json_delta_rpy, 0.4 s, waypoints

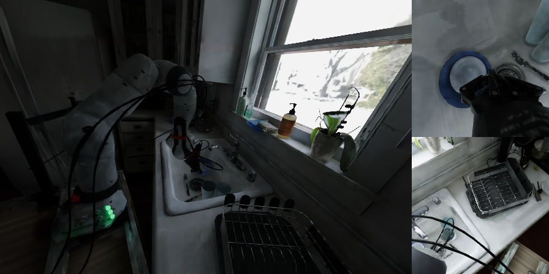R 540 92 -118, 56 -34 -76, -67 -72 -17, 4. Camera 46 -508 528, 58 69 -43, 80 -59 12

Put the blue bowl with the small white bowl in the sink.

{"arm": {"position": {"x": -0.7, "y": 2.2, "z": -8.8}, "rotation": {"roll": 0.7, "pitch": 0.5, "yaw": -0.7}, "grip": 0.00}}
